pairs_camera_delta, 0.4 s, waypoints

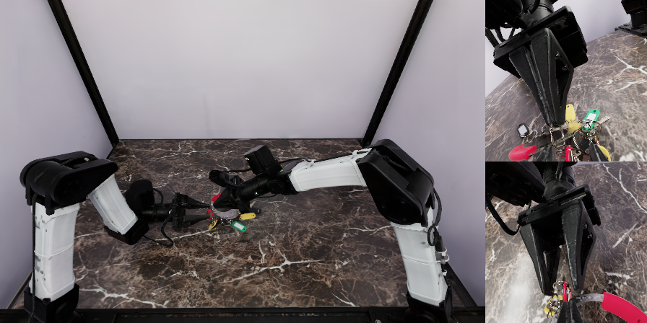R -73 127 714, -86 43 26, -5 -60 80, 2. L -110 149 721, 99 0 12, 5 88 -47, 28. Camera 656, 0 -76 -65

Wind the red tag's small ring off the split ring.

R: position x=+0 y=+0 z=+1 rotation rx=+0.4 ry=+0.3 rz=+0.1 grip=-2 | L: position x=+1 y=-3 z=+3 rotation rx=+1.6 ry=-1.7 rz=-0.9 grip=-1
